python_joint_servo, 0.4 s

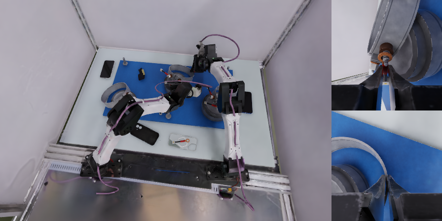R joints 7 145 124 -26 -21 6, 603 -156 60, 58 43 -69, 28 -90 -33, 5. L joints -50 132 91 12 -37 58, 472 -51 104, 92 -13 -38, -40 -18 -90, 8. Camera -149 -25 937, 47 3 -88, 3 -100 -1
right.servo_j([0.121, 2.524, 2.165, -0.462, -0.360, 0.113])
right.gripper.move(0.005)
left.servo_j([-0.877, 2.312, 1.592, 0.201, -0.654, 1.011])
left.gripper.move(0.008)

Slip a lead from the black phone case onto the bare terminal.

right.servo_j([0.127, 2.522, 2.164, -0.467, -0.364, 0.107])
right.gripper.move(0.000)
left.servo_j([-0.875, 2.319, 1.610, 0.120, -0.646, 1.013])
left.gripper.move(0.000)
